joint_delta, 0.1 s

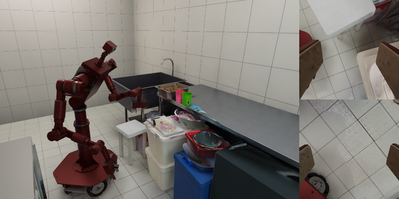R joints 118 -76 -86 -77 19 53 -9, 429 -398 -139, 33 2 -94, 0 -100 -3, 74. L joints 22 116 -59 -71 18 130 -136, 505 249 109, -10 36 -93, 96 27 0, 51. Base. Head 0 39. Camera 827 -1568 908, -11 93 -34, 99 12 0

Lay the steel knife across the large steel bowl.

L500500500500500500500499 B509496500
